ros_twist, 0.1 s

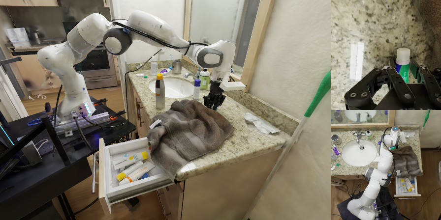R 617 442 16, 3 -17 -98, -32 -94 15, 35. Camera 936 -251 461, -59 62 -52, 72 69 0

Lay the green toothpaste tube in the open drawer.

twist: {linear: {x: 0.004, y: 0.004, z: 0.000}, angular: {x: 0.00, y: 0.00, z: 0.00}}
gripper: {position: 0.000}
